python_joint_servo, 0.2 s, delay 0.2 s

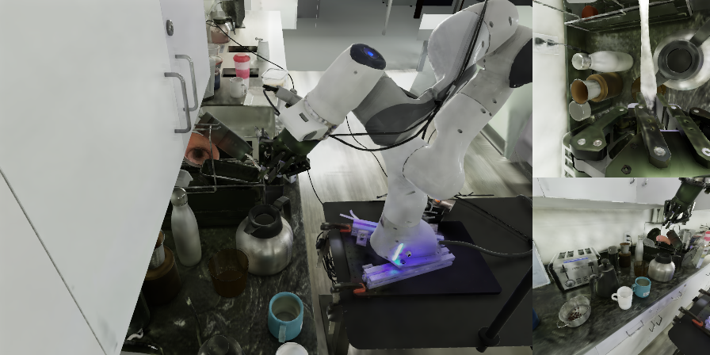R joints 23 -42 3 -148 -23 129 -55, 416 131 495, 51 -13 -85, -86 -3 -51, 19. Camera 424 780 993, -1 -79 -62, -100 1 0
arm.servo_j([0.409, -0.725, 0.046, -2.588, -0.396, 2.260, -0.956])
arm.gripper.move(0.019)

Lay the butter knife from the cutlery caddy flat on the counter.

arm.servo_j([0.570, -0.322, 0.088, -2.396, -0.529, 2.324, -1.439])
arm.gripper.move(0.000)
